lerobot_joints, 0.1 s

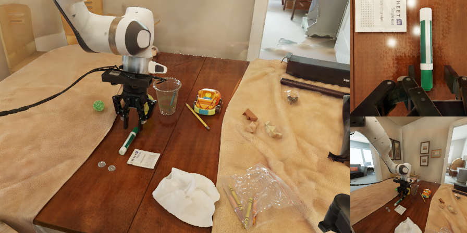R joints 2 35 5 -108 -7 122 -3, 533 42 35, -34 -9 -94, -25 97 0, 44. Camera -34 -444 595, 70 41 -58, 51 -86 0
{"j1.pos": 1.5, "j2.pos": 34.6, "j3.pos": 4.5, "j4.pos": -108.3, "j5.pos": -7.4, "j6.pos": 122.3, "j7.pos": -3.2, "grip.pos": 50}

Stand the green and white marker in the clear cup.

{"j1.pos": 1.6, "j2.pos": 36.7, "j3.pos": 4.4, "j4.pos": -107.7, "j5.pos": -7.6, "j6.pos": 124.3, "j7.pos": -3.1, "grip.pos": 50}
